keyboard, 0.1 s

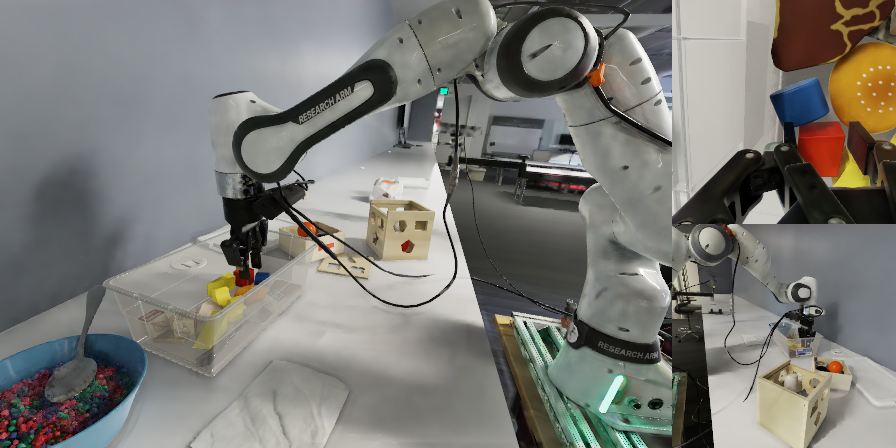R -158 309 632, 7 99 9, -29 11 -95, 43. Camera 354, 2 30 95, 100 -8 0

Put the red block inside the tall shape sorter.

> x1
